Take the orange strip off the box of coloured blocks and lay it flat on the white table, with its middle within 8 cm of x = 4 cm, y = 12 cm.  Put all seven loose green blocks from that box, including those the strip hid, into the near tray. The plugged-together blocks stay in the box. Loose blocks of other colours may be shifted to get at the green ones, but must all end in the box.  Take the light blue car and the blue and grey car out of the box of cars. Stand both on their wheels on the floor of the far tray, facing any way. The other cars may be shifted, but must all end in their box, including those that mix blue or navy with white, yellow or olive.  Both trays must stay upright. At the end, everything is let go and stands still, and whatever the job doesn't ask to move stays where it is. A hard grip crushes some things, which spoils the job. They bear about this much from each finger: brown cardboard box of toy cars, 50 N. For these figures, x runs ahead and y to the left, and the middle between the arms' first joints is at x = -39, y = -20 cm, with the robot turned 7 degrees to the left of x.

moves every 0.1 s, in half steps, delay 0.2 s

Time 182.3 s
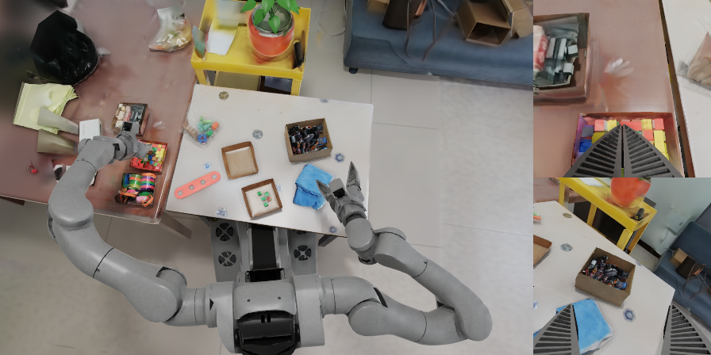C572 R555773343492560580584461537119e620741233 L374822390508591541599499483000e385689293

L492506497
L494500498
L494494498
L496490498
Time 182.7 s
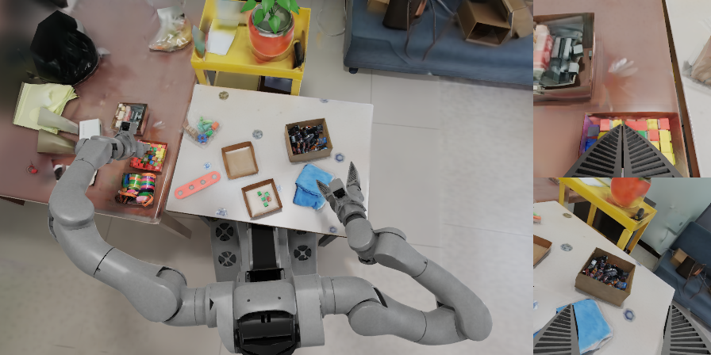C572 R555773343492560580584461537119e620741233 L373822390508591541599499484000e385689293

L498488498
L499492490
L497496486
L495498486
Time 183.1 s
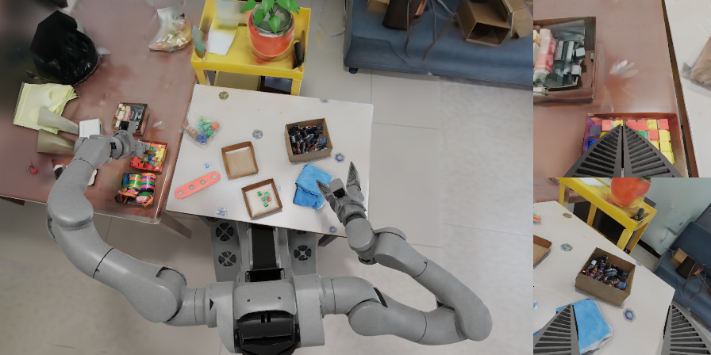C572 R555773343492560580584461537119e620741233 L373820389508591541599499483000e385688292

L497498492
L497498490
L495500488
L495500488
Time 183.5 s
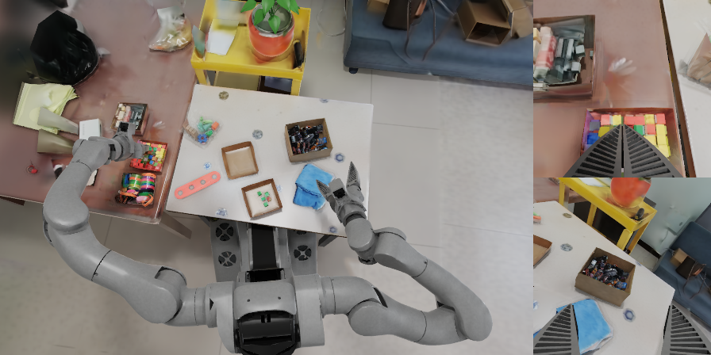C572 R555773343492560580584461537119e620741233 L373820387508591541599499483000e383687290

L497500490
L497500492
L495500492
L495498492
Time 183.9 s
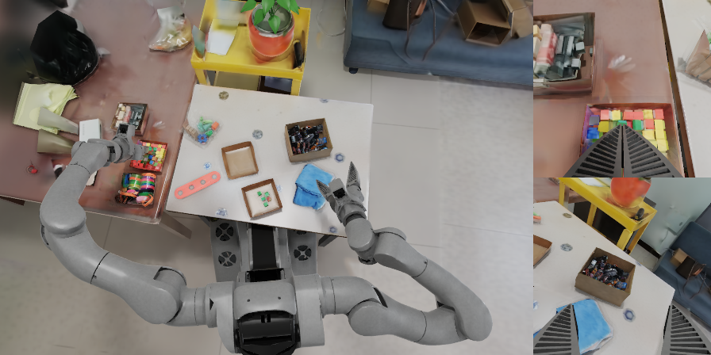C572 R555773343492560580584461537119e620741233 L373819386508591541599499483000e382686288

L495498492
L495498492
L495500490
L495500490
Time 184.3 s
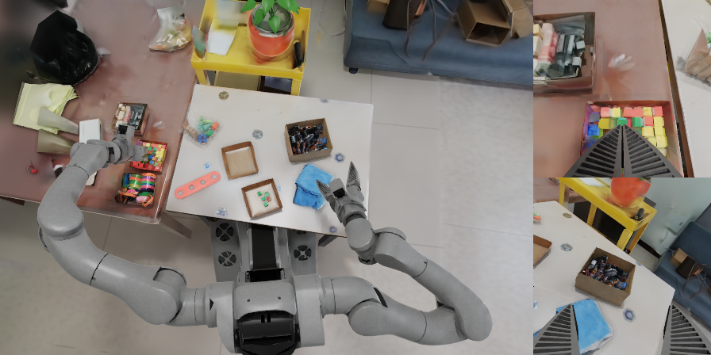C572 R555773343492560580584461537119e620741233 L373819384508591541599499483000e381685287

L495500492
L495498492
L495498490
L496500494
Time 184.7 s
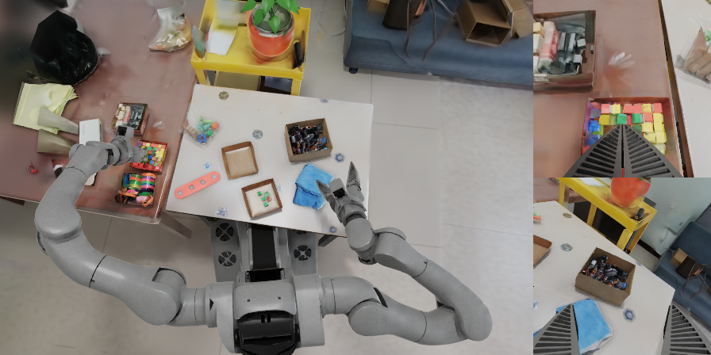C572 R555773343492560580584461537119e620741233 L373818383508591541599499483000e380685285

L496502496
L496502498
L496502498
L496502498
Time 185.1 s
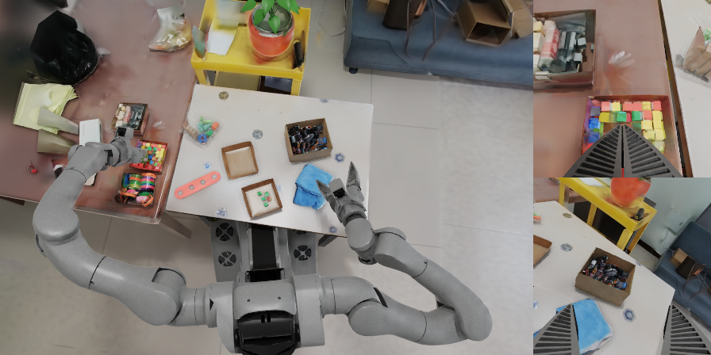C572 R555773343492560580584461537119e620741233 L372818382508591541599499483000e380685284

L496502498
L496502498
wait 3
L501502508502500498519
L503506516502500498519
L503506516500502500514
